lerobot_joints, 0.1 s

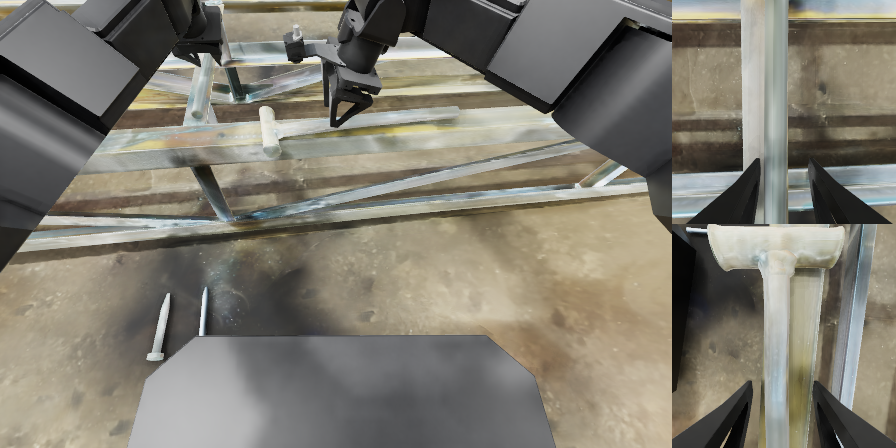R joints -74 10 75 -52 -67 61 67, 632 17 422, -5 34 -94, 98 20 2, 47. L joints 65 -19 -47 44 48 21 -72, 794 264 407, 37 4 -93, 11 -99 0, 38. Torso joints 326. Base. Camera 218 23 764, 50 -2 -87, -1 -100 2
{"right_j1.pos": -73.5, "right_j2.pos": 10.2, "right_j3.pos": 74.8, "right_j4.pos": -52.5, "right_j5.pos": -67.0, "right_j6.pos": 61.3, "right_j7.pos": 67.3, "right_grip.pos": 47, "left_j1.pos": 65.0, "left_j2.pos": -18.6, "left_j3.pos": -47.4, "left_j4.pos": 43.7, "left_j5.pos": 47.9, "left_j6.pos": 20.7, "left_j7.pos": -72.3, "left_grip.pos": 38, "t1.pos": 325.8, "forward.pos": 0.0, "left.pos": 0.0, "turn_left.pos": 0.0}

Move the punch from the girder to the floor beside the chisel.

{"right_j1.pos": -72.9, "right_j2.pos": 10.0, "right_j3.pos": 74.8, "right_j4.pos": -52.1, "right_j5.pos": -65.5, "right_j6.pos": 61.8, "right_j7.pos": 66.2, "right_grip.pos": 43, "left_j1.pos": 65.0, "left_j2.pos": -19.0, "left_j3.pos": -49.7, "left_j4.pos": 43.7, "left_j5.pos": 51.0, "left_j6.pos": 21.2, "left_j7.pos": -70.7, "left_grip.pos": 31, "t1.pos": 325.8, "forward.pos": -0.1, "left.pos": 0.1, "turn_left.pos": 0.0}
